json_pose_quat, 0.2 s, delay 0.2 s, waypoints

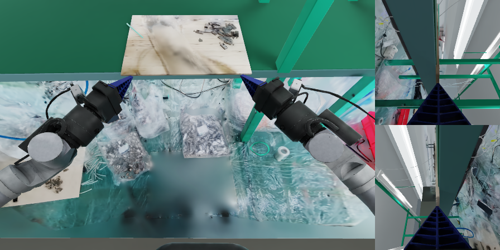R 586 -178 515, 85 53 -1, -1 0 -100, 0. L 577 165 514, 88 -48 0, 1 1 100, 0. Camera 150 -2 984, 50 -1 -87, 0 -100 1
{"right": {"position": [0.586, -0.178, 0.515], "rotation": [0.618, -0.620, 0.345, -0.339], "gripper": 0.000}, "left": {"position": [0.577, 0.165, 0.514], "rotation": [0.611, 0.605, 0.365, 0.357], "gripper": 0.000}}

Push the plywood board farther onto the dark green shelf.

{"right": {"position": [0.593, -0.180, 0.515], "rotation": [0.617, -0.620, 0.345, -0.342]}, "left": {"position": [0.583, 0.167, 0.515], "rotation": [0.608, 0.607, 0.363, 0.360]}}
